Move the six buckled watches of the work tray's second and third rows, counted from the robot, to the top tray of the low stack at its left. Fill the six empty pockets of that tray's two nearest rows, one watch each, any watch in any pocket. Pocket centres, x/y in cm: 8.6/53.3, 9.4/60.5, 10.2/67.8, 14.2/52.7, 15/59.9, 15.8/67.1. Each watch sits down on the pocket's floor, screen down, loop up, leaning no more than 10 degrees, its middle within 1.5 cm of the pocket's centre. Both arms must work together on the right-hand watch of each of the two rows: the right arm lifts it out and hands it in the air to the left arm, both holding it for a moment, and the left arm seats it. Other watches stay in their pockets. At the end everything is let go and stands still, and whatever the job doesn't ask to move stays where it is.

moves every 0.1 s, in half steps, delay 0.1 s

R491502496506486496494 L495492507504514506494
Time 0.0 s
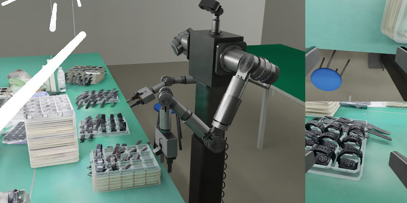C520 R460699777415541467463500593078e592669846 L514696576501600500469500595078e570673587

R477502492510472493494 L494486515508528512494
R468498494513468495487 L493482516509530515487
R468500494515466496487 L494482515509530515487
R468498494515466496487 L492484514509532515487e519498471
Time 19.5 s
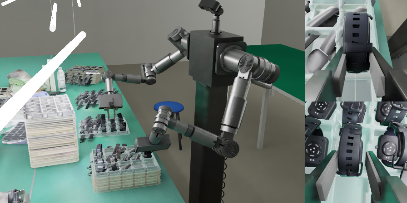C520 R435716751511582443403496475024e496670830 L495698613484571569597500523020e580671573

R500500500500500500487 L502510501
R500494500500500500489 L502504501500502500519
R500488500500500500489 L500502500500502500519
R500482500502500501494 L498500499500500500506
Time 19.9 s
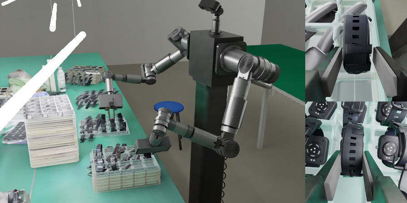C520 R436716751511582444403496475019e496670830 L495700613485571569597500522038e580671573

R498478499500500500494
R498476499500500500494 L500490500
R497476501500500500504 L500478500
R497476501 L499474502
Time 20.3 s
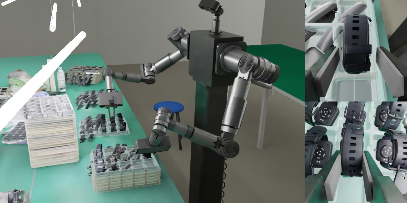C520 R436711751512582444403496475019e495669830 L495698613485571569598499522038e580671573

R498476499 L497474501
R498476499 L498474499
R498476499 L498474499
R498474499 L498476499
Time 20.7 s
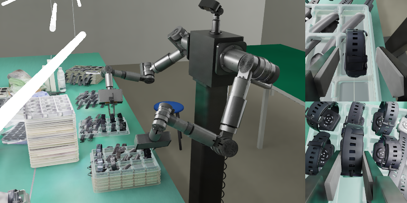C520 R436706751512582444403497475019e493667830 L495692613485571569598499522038e578669572

R500474500 L500474500
R499476502 L501474498
R497476501 L498474499
R498486499 L498484499
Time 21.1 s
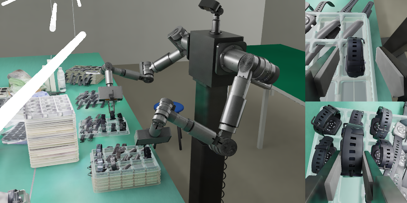C520 R436701751512582444403496475019e492667830 L495687613485571569598499522038e577668571

R498496499 L498494499
hold
hold
R501496478e495502487
R505486424501502498500e482504451
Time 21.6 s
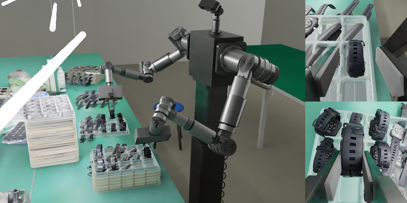C520 R436701750511582444403497475019e490666826 L495687613485571569598500522038e576668571

R515468358499502497500e469502403
R528446303497502497500e461496365
R545428275e463484341
R561414273498498504500e470472336
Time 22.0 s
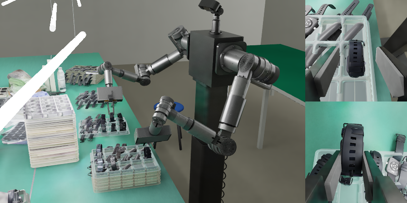C520 R442690709511582444402499480019e485664802 L495687613485571569598500522038e576668571

R569410294498500505500e481464351
R565420338498498505500e492464380
R547448403498498505500e498476425
R520476459e500490470
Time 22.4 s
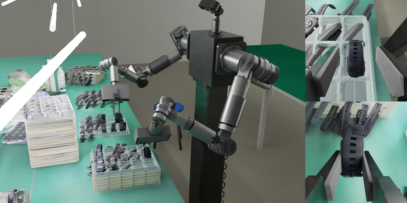C520 R452676681508582443402496480019e482659782 L495687613485571569598500522038e576668571

R506496492
hold
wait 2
L479498523e483496510
L423488584506500501500e435484537
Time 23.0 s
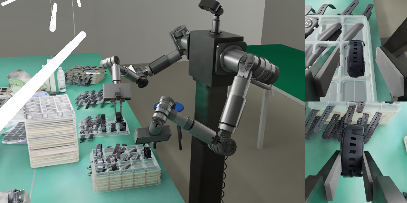C520 R453676681508582443402495480019e482659780 L491686617484570569597499523038e569665576

L368470660508502501500e383464571
L347452712504506502500e354438597
L356434731497508507500e353418610
L391434706493510510500e383416601
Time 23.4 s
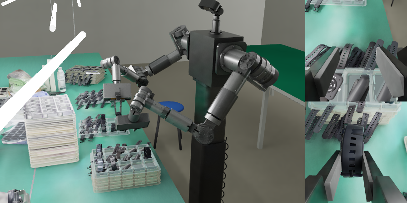C520 R453676681508582443402495480019e482659780 L464679653484569571598500522038e552658587

L437452638494508508500e425438570
L479476558496504505500e471474531
L497494512
hold
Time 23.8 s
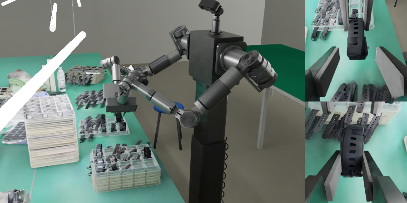C520 R453676681508582443402496480019e482658779 L456673670484570569598505518038e539649598

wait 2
R501494494
R505488489
R506488487
R505486485
R505486485e508496471
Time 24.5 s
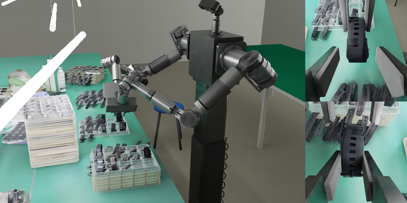C520 R453674678507582443402495481019e482658777 L456673670484570569598505518038e539649598

R504486486e510496467
R507484484
R504488486
R501494494
